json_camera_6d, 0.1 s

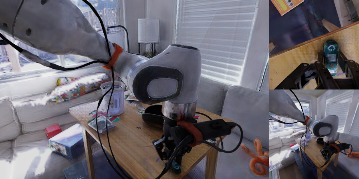R 118 222 508, 1 93 36, -94 13 -32, 35. Camera 415, -2 -92 -38
{"arm": {"position": [0.118, 0.222, 0.508], "rotation": [0.341, 0.335, -0.878, -0.940, 0.130, -0.316], "gripper": 0.035}}

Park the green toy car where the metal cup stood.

{"arm": {"position": [0.114, 0.220, 0.511], "rotation": [0.327, 0.358, -0.874, -0.945, 0.141, -0.296], "gripper": 0.000}}
